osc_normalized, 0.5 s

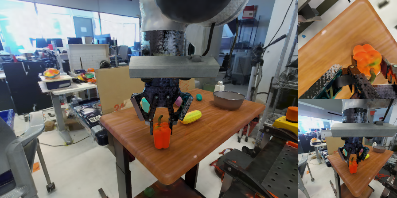R 483 230 46, -1 0 -100, 57 82 -1, 41. Camera 243 435 238, 77 -55 -34, -58 -81 0

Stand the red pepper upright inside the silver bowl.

[0.075, -0.661, 0.332, -0.005, -0.003, 0.122, 0.97]
